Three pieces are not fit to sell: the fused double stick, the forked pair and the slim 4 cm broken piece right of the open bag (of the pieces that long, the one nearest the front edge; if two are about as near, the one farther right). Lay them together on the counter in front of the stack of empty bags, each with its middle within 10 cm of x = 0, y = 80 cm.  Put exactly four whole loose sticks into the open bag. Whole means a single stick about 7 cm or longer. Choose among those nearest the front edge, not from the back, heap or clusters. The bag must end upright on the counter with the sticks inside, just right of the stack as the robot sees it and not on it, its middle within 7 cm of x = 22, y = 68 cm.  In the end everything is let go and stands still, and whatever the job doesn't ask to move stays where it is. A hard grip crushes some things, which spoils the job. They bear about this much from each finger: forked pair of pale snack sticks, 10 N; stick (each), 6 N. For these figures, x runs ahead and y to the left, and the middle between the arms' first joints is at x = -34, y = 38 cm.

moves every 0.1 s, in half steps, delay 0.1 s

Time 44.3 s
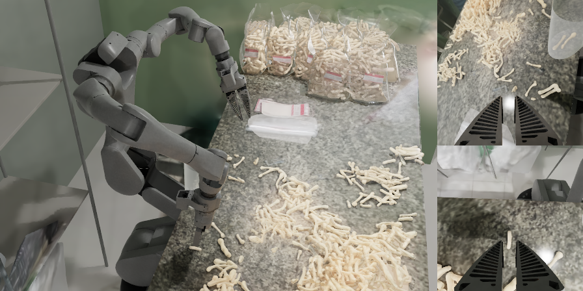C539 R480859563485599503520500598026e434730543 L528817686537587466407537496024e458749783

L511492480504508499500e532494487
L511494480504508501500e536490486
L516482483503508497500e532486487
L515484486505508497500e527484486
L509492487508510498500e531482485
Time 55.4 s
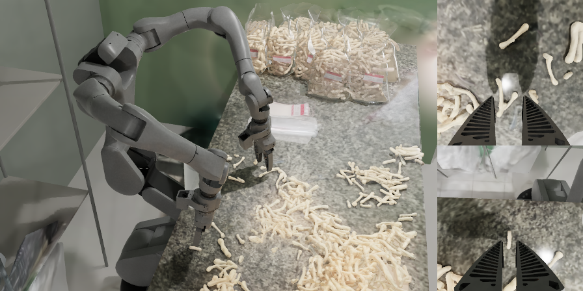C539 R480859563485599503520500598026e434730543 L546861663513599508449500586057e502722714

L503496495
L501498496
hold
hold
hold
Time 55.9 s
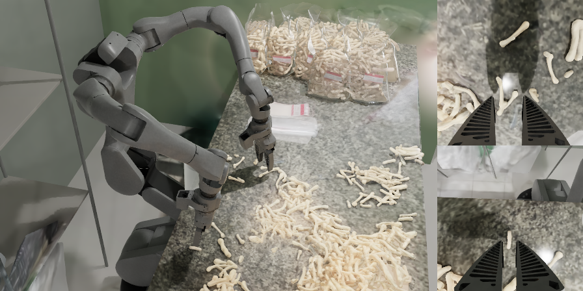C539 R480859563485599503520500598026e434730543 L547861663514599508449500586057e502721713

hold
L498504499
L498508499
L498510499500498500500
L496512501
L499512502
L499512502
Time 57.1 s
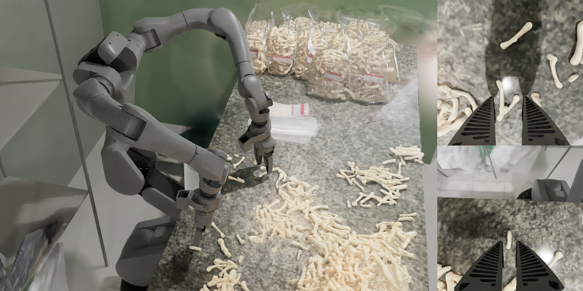C539 R480859563485599503520500598026e434730543 L546864662513599507448501586057e502723712

L501512504
L503510503
L503508503
L503508503
L503506503
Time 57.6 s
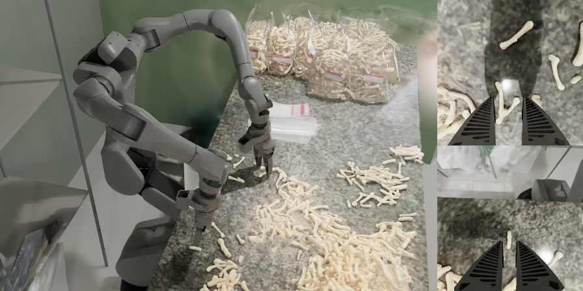C539 R480859563485599503520500598026e434730543 L546866662513599507448501585057e503724712

L503504503
hold
hold
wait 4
L499500502500500500493
L495500505500500500493
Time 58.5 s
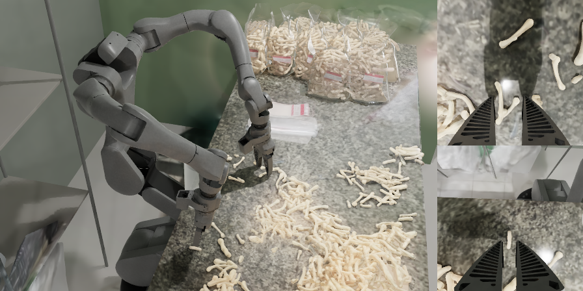C539 R480859563485599503520500598026e434730543 L546867663513599507448501585056e503725712

L495498505
L498496507
L498496507
L499498504
hold
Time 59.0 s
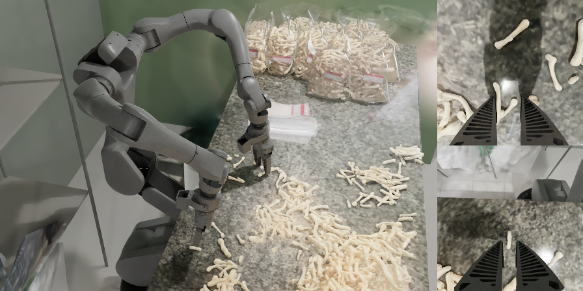C539 R480859563485599503520500598026e434730543 L545867664513599508448500585050e503724713

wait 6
L501498498500500500507
L503498495500500500507
L503498495500500500505
hold
L497500497
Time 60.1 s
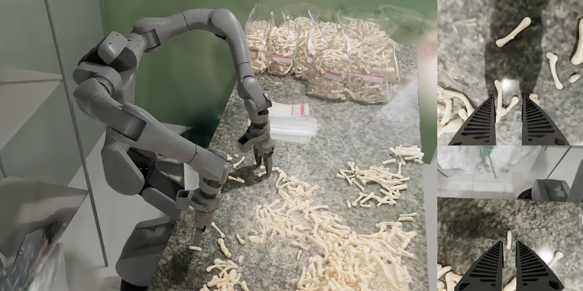C539 R480859563485599503520500598026e434730543 L546867664514599508448501585057e503724713

L497500497
L497500497
hold
hold
hold
L498502499500500500492
L497502497500500500492
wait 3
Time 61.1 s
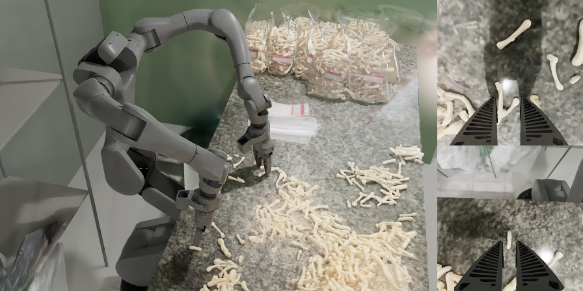C539 R480859563485599503520500598026e434730543 L546867663514599507448501586048e503724712

hold
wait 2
L500500500500500500494
L500500500500500500494
hold
hold
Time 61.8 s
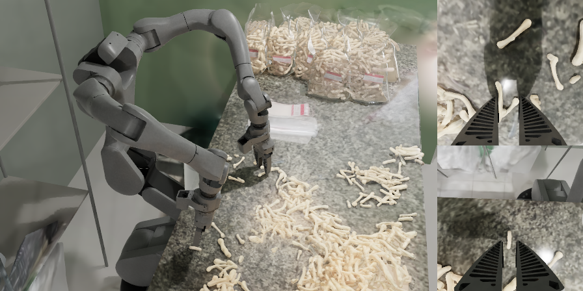C539 R480859563485599503520500598026e434730543 L546867664514599508448501585042e503724712

hold
hold
L500500500500500500505
L500500500500500500505
hold
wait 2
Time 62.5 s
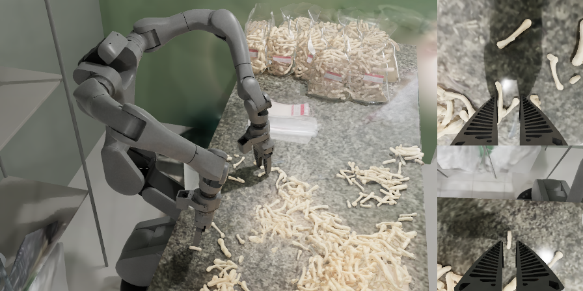C539 R480859563485599503520500598026e434730543 L546867664514599508448501585046e503724712

hold
L500500500500500500495
L500500500500500500495
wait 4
L500500500500500500505
L500500500500500500505
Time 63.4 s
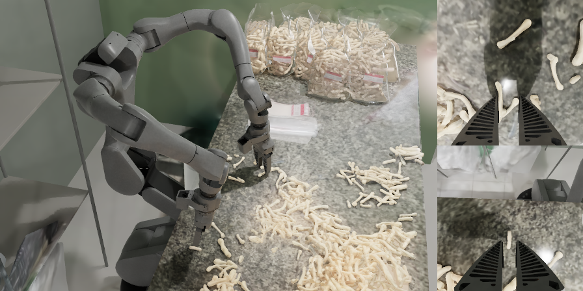C539 R480859563485599503520500598026e434730543 L546867664514599508448501585042e503724712

hold
hold
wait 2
L500500500500500500495
L500500500500500500495
hold
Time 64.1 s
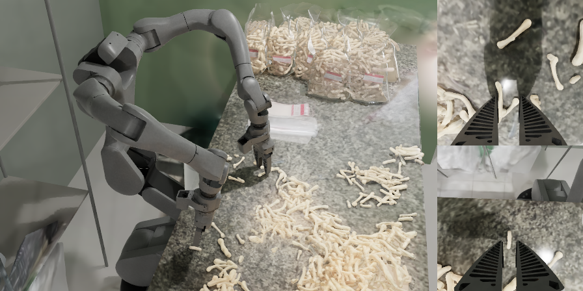C539 R480859563485599503520500598026e434730543 L546867664514599508448501585042e503724713

hold
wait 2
L500476500
L500454500
L485434512497490497500
L464430526497480497500
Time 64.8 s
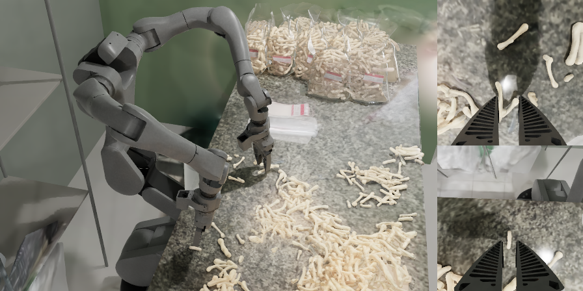C539 R480859563485599503520500598026e434730543 L544861664513599508447501585041e502721715

L452432538497474495500
L447436541496472493500
L443438544494470493500
L445440544494470493500
L445440544496470493500
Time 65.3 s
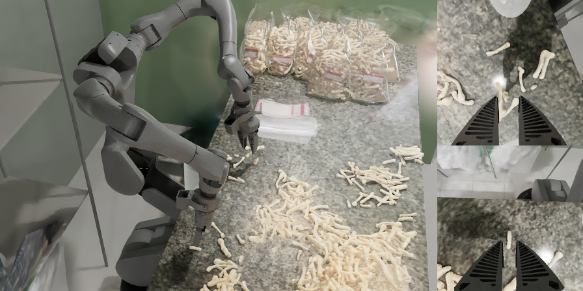C539 R480859563485599503520500598026e434730543 L529846674515599508428505570041e496709728

L443442542496470493500
L470464527497482495500
L494488510499494496500
L502496501
hold
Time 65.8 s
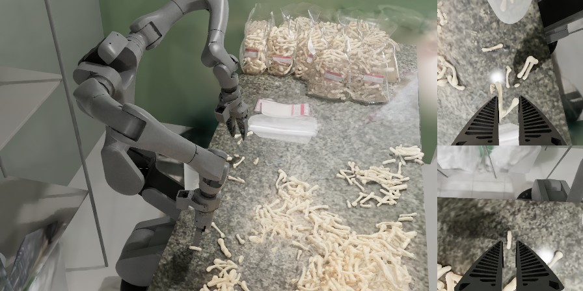C539 R480859563485599503520500598026e434730543 L521838680518598508418510557041e491705737

hold
hold
L507502512500494500500e498500507
L527506549500476500500e491498521
L551508596498452501500e482496540
L561508637498430499500e472496557
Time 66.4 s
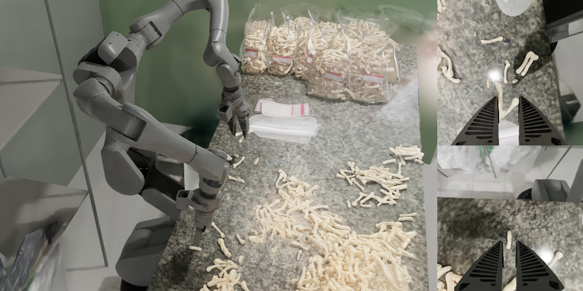C539 R480859563485599503520500598026e434730543 L523840688515598511412509547041e490705740

L559510666496416499500e465502569
L539518686496408499500e460508577
L515522687496406499500e457514578
L485528676497410503500e456522574
L463532649495418505500e456526568
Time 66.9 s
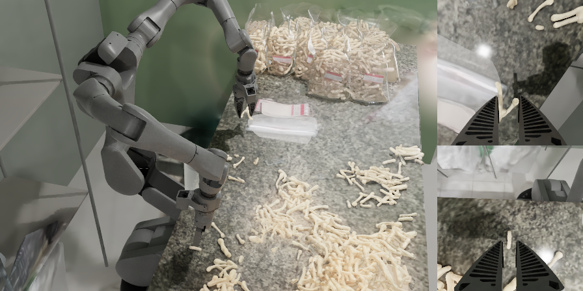C539 R480859563485599503520500598026e434730543 L529847734501599516404506472041e482708757

L452534614495432505500e461526556
L457528578497450503500e470522541
L474514542499470502500e480514526
L495502514498488501500e492506510
hold
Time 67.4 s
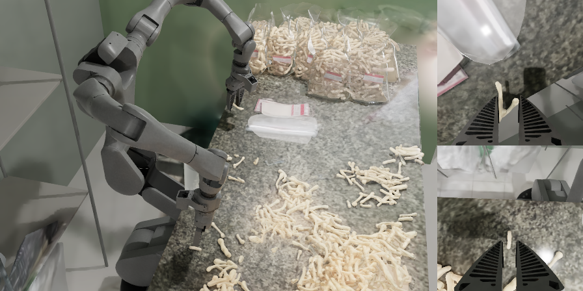C539 R480859563485599503520500598026e434730543 L518854757490599512427501432041e475713768

hold
hold
hold
L504524499e510512499
L502570499e528536495
L492584500e531544492
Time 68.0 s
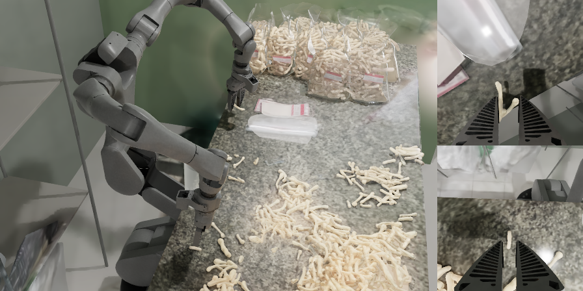C539 R480859563485599503520500598026e434730543 L520857757491599512427501432041e476714768

L484552502e517526495
L490518503
hold
hold
hold
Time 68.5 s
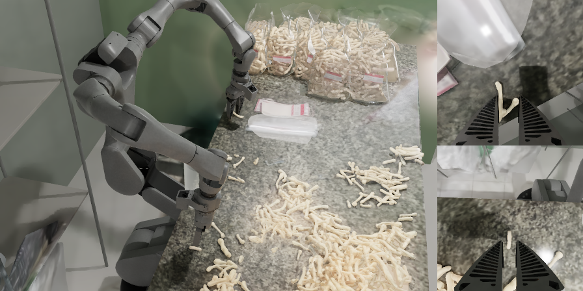C539 R480859563485599503520500598026e434730543 L518866757490599512427500432041e479719767

L500500500500500500508
L501498502500500500508
L500478500500500500505
L502456499
L517442479498510494500
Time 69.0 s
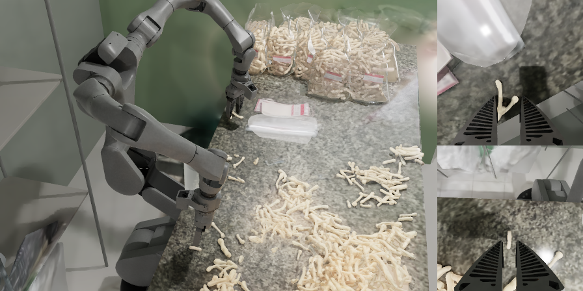C539 R480859563485599503520500598026e434730543 L518863757489599511427500431048e478718767

L530436459495518491500
L521458470496512493500
L511484493e491498506
L501496502
hold
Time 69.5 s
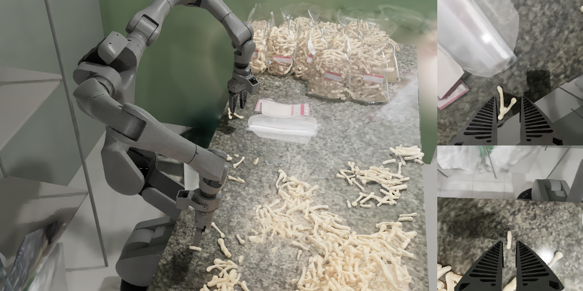C539 R480859563485599503520500598026e434730543 L522854751495599510422502437048e474713768

L496500501
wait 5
L509500495499504498500e503498497
L532500481498512494500e508496492
L560500455494524487500e516492483
L576502428491538484500e520488476
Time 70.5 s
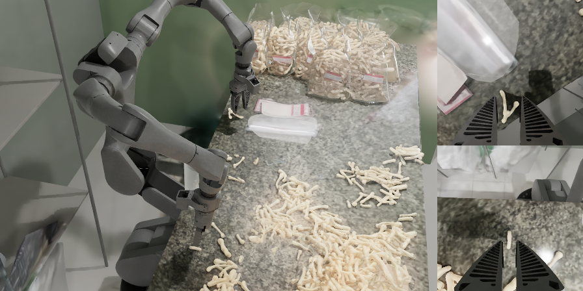C539 R480859563485599503520500598026e434730543 L527854749499600509419504442048e475713767

L582498397489552482500e527486468
L570498367486566485500e531488461
L541502342485576492500e536490455
L502506328487584497500e538492448
L457514329490590503500e539496446
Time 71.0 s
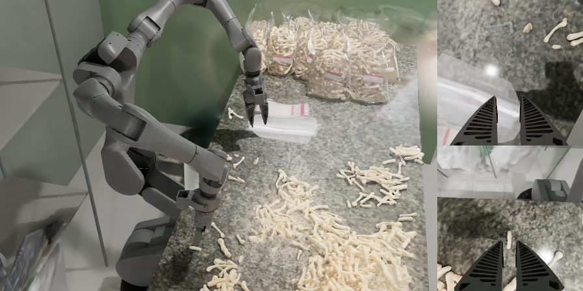C539 R480859563485599503520500598026e434730543 L544852717513599494401513493048e482710758

L419520344492594508500e537500447
L388524368495594514500e536504447
L372526400500588515500e532508450
L372526433502580516500e527508455
L384522463504568515500e523510461
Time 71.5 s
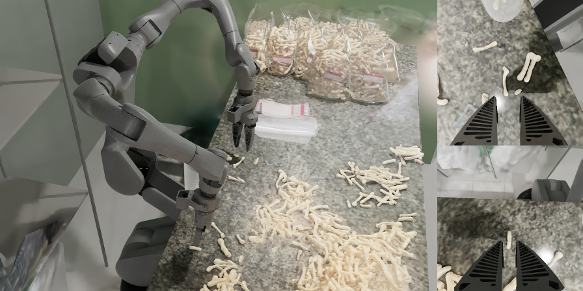C539 R480859563485599503520500598026e434730543 L522856683496599486426507567048e491710746

L412516480503550512500e517506471
L444510490502530508500e510504483
L476504496501512502500e504502493
L491502498
hold
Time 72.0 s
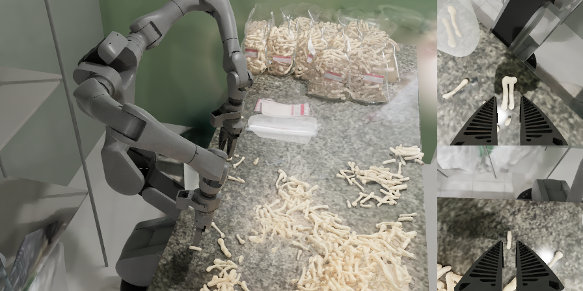C539 R480859563485599503520500598026e434730543 L506859679486599491450501587048e494712740

hold
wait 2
L497514497e506508492
L490542492e518524481
L481552493e521530478
L486530495e513520486
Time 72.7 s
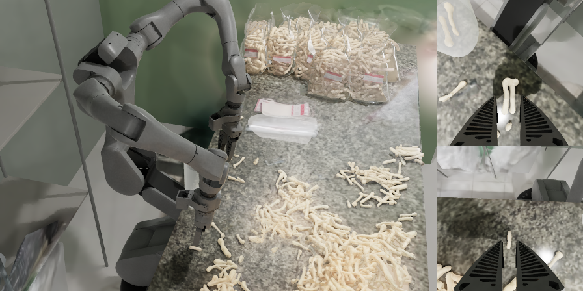C539 R480859563485599503520500598026e434730543 L505864678486599490450502587048e495714739

L495510497
hold
hold
hold
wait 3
L500500500500500500482
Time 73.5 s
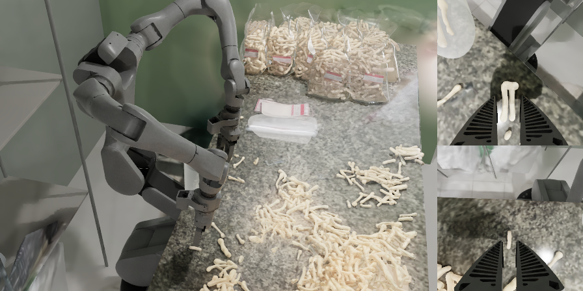C539 R480859563485599503520500598026e434730543 L504867678486599491450501587048e497716737

L500500500500500500482
L500500500500500500493
hold
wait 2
L500500500500500500495
L500500500500500500495
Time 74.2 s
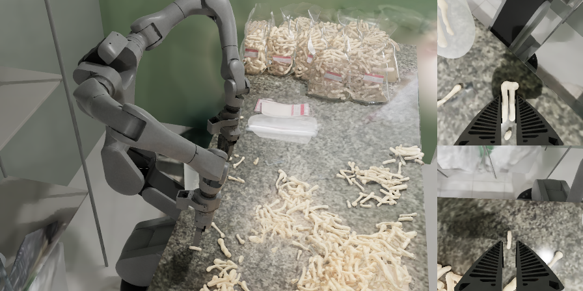C539 R480859563485599503520500598026e434730543 L504867678486599490450501587028e497716737

hold
hold
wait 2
L500480500
L500458500
L516440512496506499500
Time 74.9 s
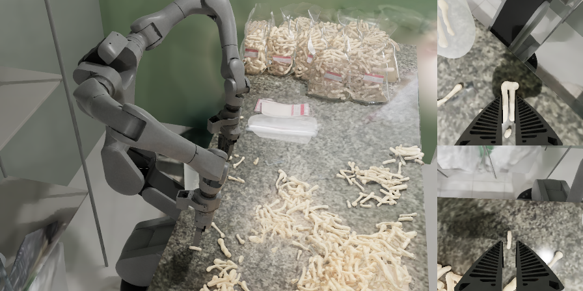C539 R480859563485599503520500598026e434730543 L504864678486599491450501587024e496715739

L531432525493514496500
L549436535490518492500
L555440537487520491500
L556444541485522492500
L556444541485522492500
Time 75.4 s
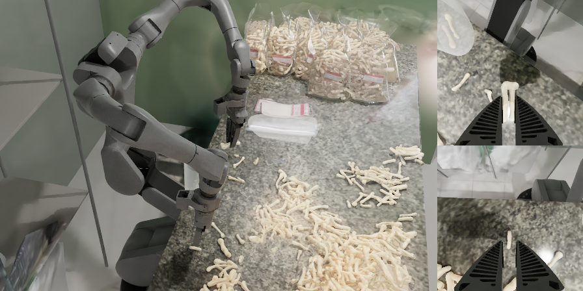C539 R480859563485599503520500598026e434730543 L513850686489598486464509593024e488709750

L533466524492512494500
L510486506e489510522
Le497510513
L494502500
L496502501
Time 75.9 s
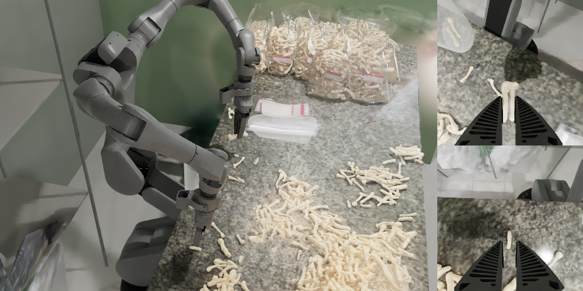C539 R480859563485599503520500598026e434730543 L520844690492598482472515595024e483710757

L497502503
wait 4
L501500504e501502502
L509504516499508498500e499504504
L518508535498518494500e496508509
L520512553500524494500e494512516
L517514572503526495500e493514519
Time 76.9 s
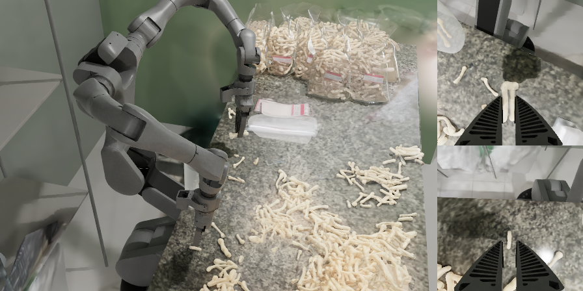C539 R480859563485599503520500598026e434730543 L521846696493598483481515597024e483711759

L506522594505530497500e491516521
L493524612509530502500e489516522
L481520621510528506500e489516522
L471520626513524509500e489516520
L468512612513520509500e490514517
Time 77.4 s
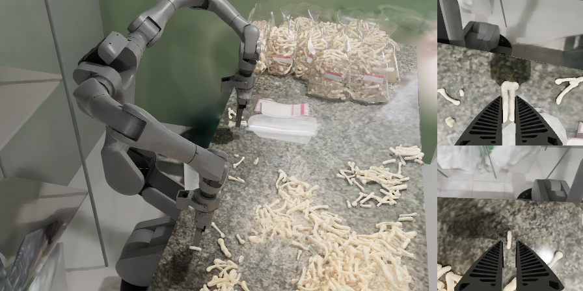C539 R480859563485599503520500598026e434730543 L520852724489599494508507599024e481715763

L470508589511514510500e493510512
L481502553506508507500e496506507
L493500520e499502502
hold
hold
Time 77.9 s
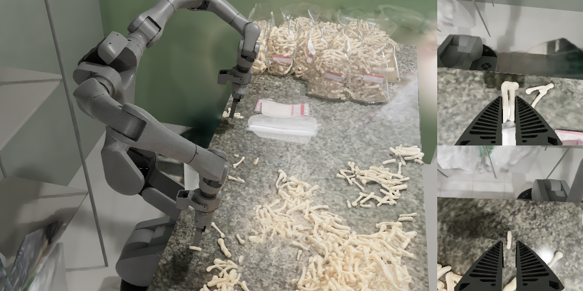C539 R480859563485599503520500598026e434730543 L514854740483598502517501599024e480718765

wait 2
L502524499e508512498
L502570499e523534492
L496584501e527542491
L488552503e515526496
L494516500
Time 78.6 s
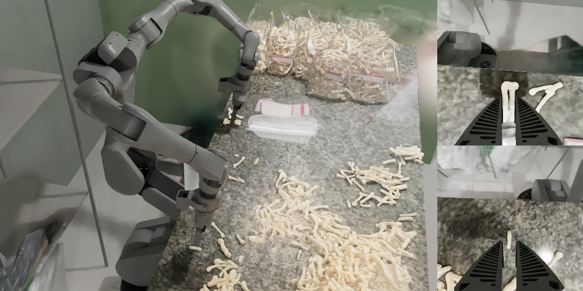C539 R480859563485599503520500598026e434730543 L515865740483599502517501599024e483722764

hold
hold
hold
L502500499500498500508
L500498500500498500508
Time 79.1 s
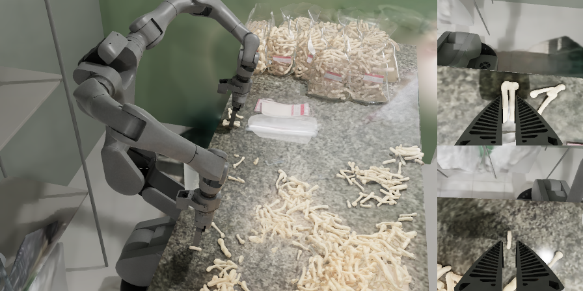C539 R480859563485599503520500598026e434730543 L514866740483598502517501599026e483723764

L499478498500500500505
L501458498
L519442478499510496500
L535438462502518491500e495470491
L524460473502512493500e498482494
